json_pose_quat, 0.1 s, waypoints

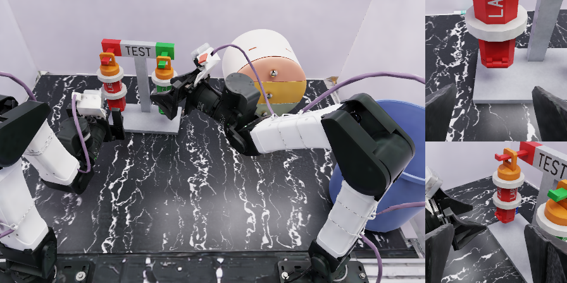R 344 61 262, 54 82 17, 84 -55 1, 70. L 400 238 114, 100 -5 2, -5 -100 -1, 76. Camera -254 -10 708, 69 -6 -72, -2 -100 6
{"right": {"position": [0.344, 0.061, 0.262], "rotation": [0.362, -0.565, -0.308, -0.674], "gripper": 0.070}, "left": {"position": [0.400, 0.238, 0.114], "rotation": [0.018, 0.700, -0.021, 0.714], "gripper": 0.076}}

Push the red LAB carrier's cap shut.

{"right": {"position": [0.344, 0.061, 0.261], "rotation": [0.363, -0.569, -0.306, -0.671]}, "left": {"position": [0.395, 0.238, 0.109], "rotation": [0.016, 0.706, -0.019, 0.708]}}
